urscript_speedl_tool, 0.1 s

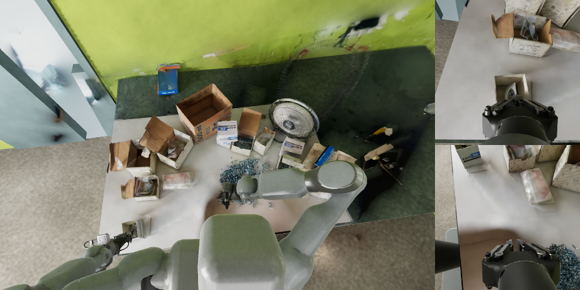R 13 1139 260, -40 91 4, 9 0 100, 13. L -426 1213 114, 12 87 47, 97 -21 14, 1. Camera 1288, 1 89 45, 100 -1 0

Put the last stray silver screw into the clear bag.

speedl(in_tool([0.000, 0.000, 0.000, 0.00, 0.00, 0.00]), a=5) # right
rq_move(214) # right
speedl(in_tool([-0.010, -0.002, 0.019, 0.00, 0.00, 0.00]), a=5) # left
rq_move(255) # left
